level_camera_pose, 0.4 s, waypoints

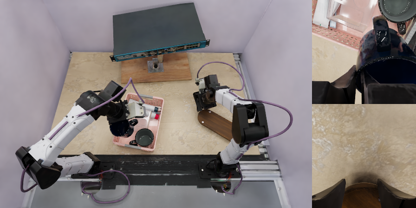R 271 936 493, -11 94 34, 95 0 30, 49. L -148 762 349, 33 91 23, 13 20 -97, 7. Camera 970, 1 88 48, 100 -1 0
R568734373489594534595500530049 L463690337533591523513520403007

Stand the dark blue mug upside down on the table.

R559716370477594525595516528048 L467687343547574547525540412000
